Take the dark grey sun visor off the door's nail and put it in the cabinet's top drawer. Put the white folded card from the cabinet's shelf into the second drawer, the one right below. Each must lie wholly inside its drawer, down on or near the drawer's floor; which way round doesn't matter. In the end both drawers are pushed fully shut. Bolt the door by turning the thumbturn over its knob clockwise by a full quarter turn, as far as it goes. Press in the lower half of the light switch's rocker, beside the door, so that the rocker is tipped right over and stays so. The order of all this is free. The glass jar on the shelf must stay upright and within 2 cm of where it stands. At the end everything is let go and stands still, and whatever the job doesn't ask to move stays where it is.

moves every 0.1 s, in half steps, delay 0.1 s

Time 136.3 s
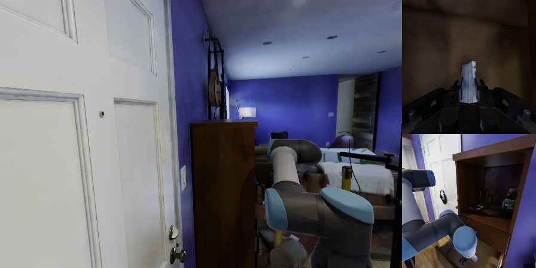C507 R608665577457589483410461521019

R500514496500500500517
R500514496500500500517
R500512496499498502514
R499508497
R499504497
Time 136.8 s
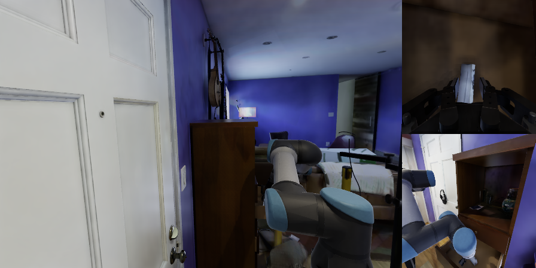C507 R609667577457589483410461521036

hold
R499496502
R499494502
R501494503
R501496503
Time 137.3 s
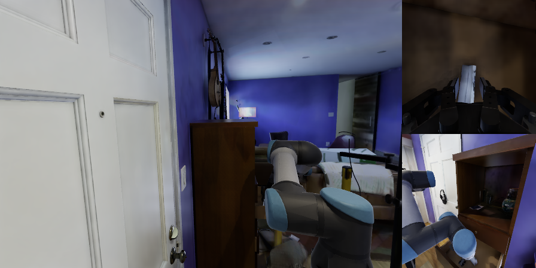C507 R609667576457589483411460521036

R501496503
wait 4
R502476501501508503500
R503452499503514508500
R507404499505528516500
R512362499508538524500
R535342498510554537500
R557336494513568545500
